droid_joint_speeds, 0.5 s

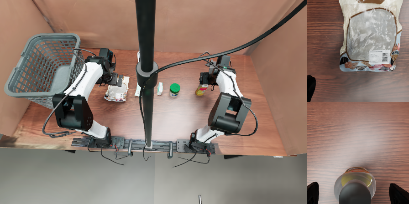R joints -15 89 66 -40 -6 -11, 377 -328 158, 49 -2 -87, -4 -100 0, 74. L joints -3 85 71 -62 -8 -3, 312 247 177, 26 11 -96, 0 -99 -12, 99. Camera -159 -11 880, 45 0 -89, 4 -100 2

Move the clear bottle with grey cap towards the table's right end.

[-0.10, -0.38, 0.11, -0.51, -0.05, -0.08, 0.00, 0.00, 0.00, 0.00, 0.00, 0.00, 0.00, 0.00]
